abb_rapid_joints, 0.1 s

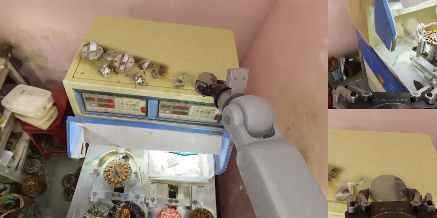R joints -98 -72 66 64 148 -33 6, 778 -108 465, 79 23 -56, 28 -96 1, 70. L joints 137 -50 -112 -121 -58 29 46, 300 460 188, 77 -29 -57, -36 -93 -3, 101. Camera 298 -23 979, 54 6 -84, 22 -97 7
T_ROB_R: MoveAbsJ [-97.7,-71.9,66.5,64.1,148.2,-32.5,5.7], vmax, fine, tool0;
T_ROB_R: g_MoveTo 70.0;
T_ROB_L: MoveAbsJ [136.7,-49.7,-112.4,-121.4,-57.5,28.7,45.9], vmax, fine, tool0;
T_ROB_L: g_MoveTo 101.0;

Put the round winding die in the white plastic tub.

T_ROB_R: MoveAbsJ [-93.2,-70.1,66.8,67.9,149.2,-33.1,7.1], vmax, fine, tool0;
T_ROB_R: g_MoveTo 29.2;
